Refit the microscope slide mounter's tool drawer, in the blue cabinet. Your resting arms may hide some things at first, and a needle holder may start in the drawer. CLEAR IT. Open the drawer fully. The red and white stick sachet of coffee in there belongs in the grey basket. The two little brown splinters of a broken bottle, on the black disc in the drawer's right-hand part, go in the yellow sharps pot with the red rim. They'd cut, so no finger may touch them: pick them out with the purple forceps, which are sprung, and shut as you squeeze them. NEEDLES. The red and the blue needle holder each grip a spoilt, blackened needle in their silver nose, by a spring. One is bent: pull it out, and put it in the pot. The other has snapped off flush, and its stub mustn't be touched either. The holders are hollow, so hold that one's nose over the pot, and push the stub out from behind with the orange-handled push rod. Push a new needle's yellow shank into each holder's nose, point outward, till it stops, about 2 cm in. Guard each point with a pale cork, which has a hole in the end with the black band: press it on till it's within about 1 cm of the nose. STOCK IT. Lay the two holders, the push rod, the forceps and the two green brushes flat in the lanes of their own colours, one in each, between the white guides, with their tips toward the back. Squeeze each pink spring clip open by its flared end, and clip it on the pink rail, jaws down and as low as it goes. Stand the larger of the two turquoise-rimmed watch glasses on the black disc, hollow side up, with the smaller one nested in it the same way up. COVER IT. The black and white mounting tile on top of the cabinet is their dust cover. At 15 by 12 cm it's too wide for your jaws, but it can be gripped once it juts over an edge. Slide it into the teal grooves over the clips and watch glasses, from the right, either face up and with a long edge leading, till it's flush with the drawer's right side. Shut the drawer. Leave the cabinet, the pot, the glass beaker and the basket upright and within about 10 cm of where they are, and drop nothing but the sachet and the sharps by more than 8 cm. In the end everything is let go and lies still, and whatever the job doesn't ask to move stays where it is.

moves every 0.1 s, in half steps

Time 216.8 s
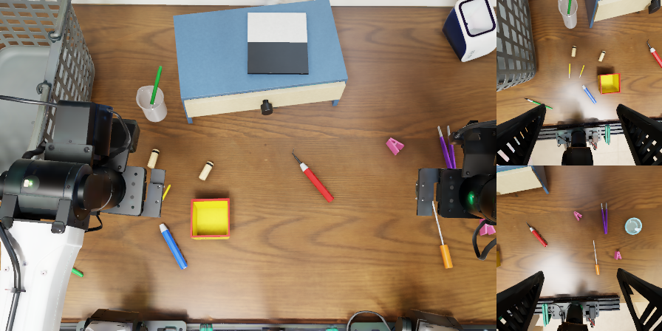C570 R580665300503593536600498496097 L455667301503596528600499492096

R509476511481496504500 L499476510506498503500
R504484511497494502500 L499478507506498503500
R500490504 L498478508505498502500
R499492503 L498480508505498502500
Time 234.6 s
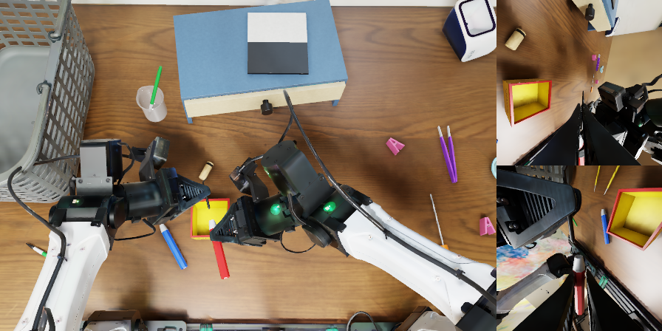C570 R488685285417552481551585509014 L483685305581553526551415514004

hold
hold
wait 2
R528500509500506500490 L500504509508506507497
R555498517500512500490 L499510519518510515497
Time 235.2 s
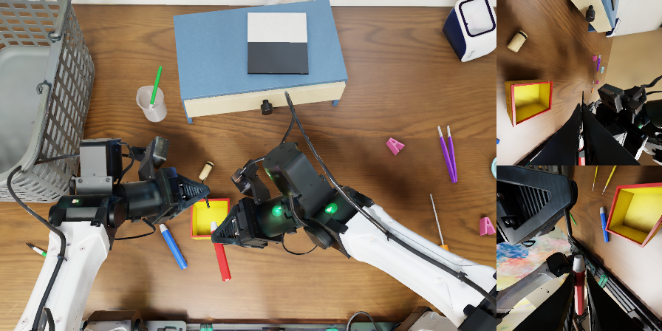C570 R490685285417552481552585506014 L483685306580554527553416512004

R587496525501518502490 L504522507537522534497
R605494533506524503490 L509534488552532549497
R596496524506520503490 L509538475563540559497
R580498515509516504490 L500546468567542563497
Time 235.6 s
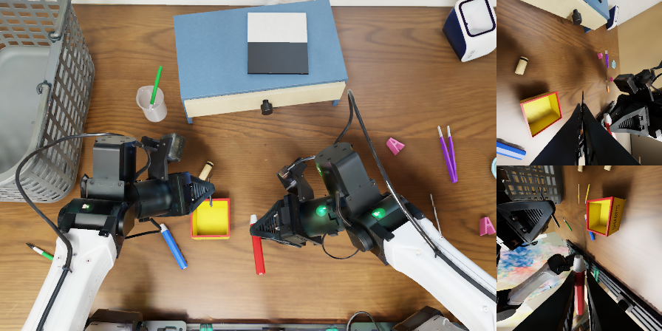C570 R506685287415553493553585498014 L486685306572562531569430480004

R545500511506506503490 L491556468566540569497
R521502509506502503490 L487556473567540570497
R507500508505498502490 L483550478566538569497
R504502507 L478546480562536566497
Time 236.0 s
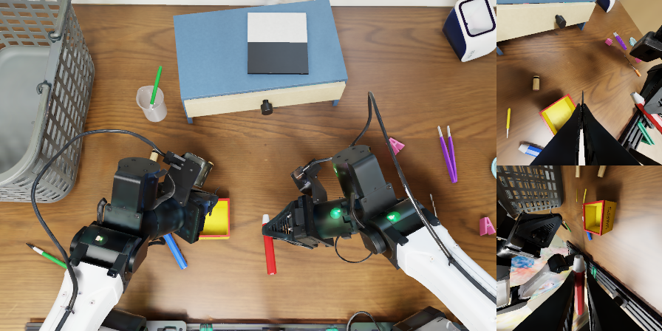C570 R510685287415552495552585498014 L487689302560568542577468444004

R503500510 L476542486548530558497
R503500510 L476538490539524549497
R503500510 L480536493524514535497
R502500508 L483534491511508524497
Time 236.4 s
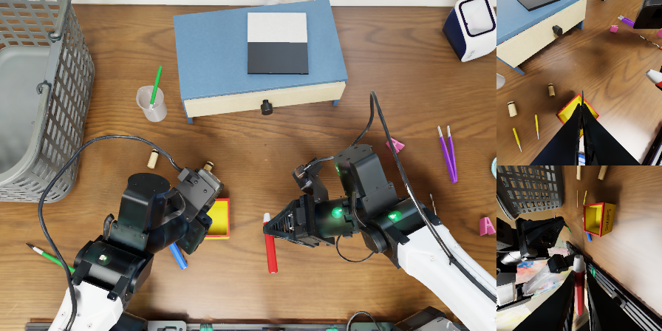C570 R510685288415552495552585499014 L485690301551569551573496432004

R500500504 L488530491502504515497
L491530489499502510497
L495528487495502507497
L497528486495502507497
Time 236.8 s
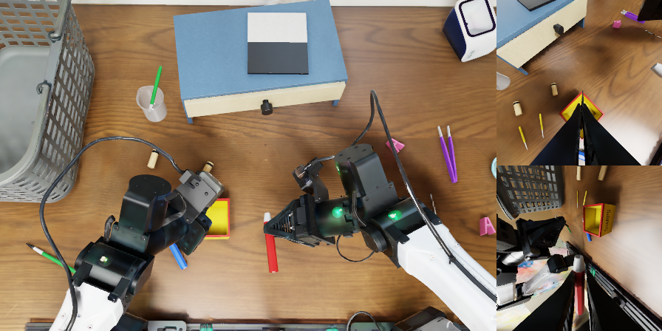C570 R510685288415552495552585499014 L485691301549570552573500431004

L496522489496502505497
L495518491
L497510495
R499498503 L499504498
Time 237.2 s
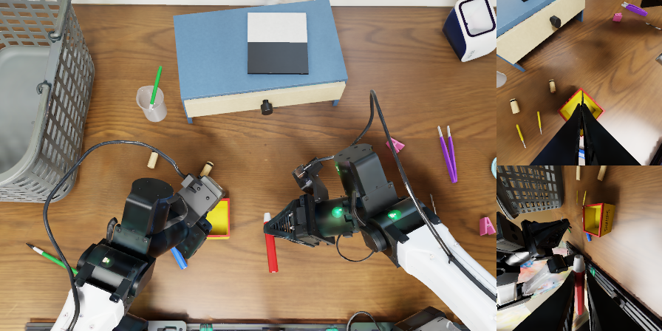C570 R510685288415552495552585499014 L484694300548572551572501431004

R499498503
R499496503
R499496503
hold
hold
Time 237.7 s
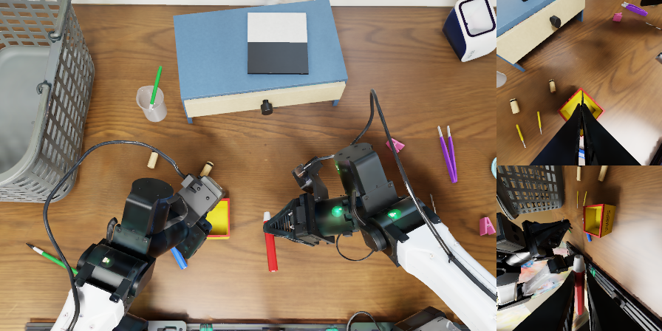C570 R510685288415552495552585499014 L484694300548572551572501431004

hold
L503520501
L504542503
L503556501
L502560499
